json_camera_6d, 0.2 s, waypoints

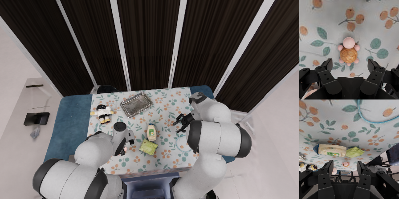R 193 201 1140, -72 55 43, 29 79 -54, 48. L -204 344 1128, -13 60 79, 32 78 -54, 72. Camera 1201, -1 -56 -83
{"right": {"position": [0.193, 0.201, 1.140], "rotation": [0.634, 0.264, 0.727, 0.288, 0.792, -0.538], "gripper": 0.048}, "left": {"position": [-0.204, 0.344, 1.128], "rotation": [0.937, -0.186, 0.296, 0.324, 0.778, -0.538], "gripper": 0.072}}

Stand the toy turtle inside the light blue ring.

{"right": {"position": [0.193, 0.201, 1.140], "rotation": [0.634, 0.264, 0.727, 0.289, 0.792, -0.539], "gripper": 0.048}, "left": {"position": [-0.206, 0.342, 1.130], "rotation": [0.938, -0.189, 0.290, 0.321, 0.784, -0.530], "gripper": 0.072}}
